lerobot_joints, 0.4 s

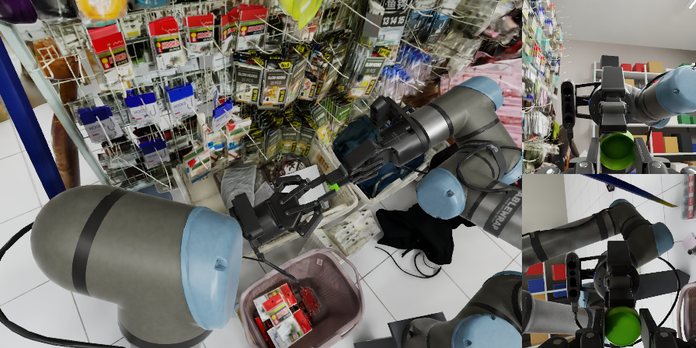R joints -64 -77 -123 -50 152 23, 327 -115 750, -22 87 -45, 11 -44 -89, 32. L joints -112 -125 -122 105 44 -30, 320 -98 742, 22 -86 45, -97 -24 1, 32. Camera 65 124 1239, 51 -17 -84, -17 -98 9
{"right_j1.pos": -64.3, "right_j2.pos": -77.2, "right_j3.pos": -123.2, "right_j4.pos": -49.6, "right_j5.pos": 152.2, "right_j6.pos": 22.9, "right_grip.pos": 37, "left_j1.pos": -112.3, "left_j2.pos": -124.8, "left_j3.pos": -122.0, "left_j4.pos": 104.7, "left_j5.pos": 44.2, "left_j6.pos": -30.1, "left_grip.pos": 36}

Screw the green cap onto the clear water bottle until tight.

{"right_j1.pos": -64.3, "right_j2.pos": -77.2, "right_j3.pos": -123.2, "right_j4.pos": -49.5, "right_j5.pos": 152.2, "right_j6.pos": 22.9, "right_grip.pos": 0, "left_j1.pos": -112.3, "left_j2.pos": -124.8, "left_j3.pos": -122.0, "left_j4.pos": 104.7, "left_j5.pos": 44.2, "left_j6.pos": -30.0, "left_grip.pos": 6}
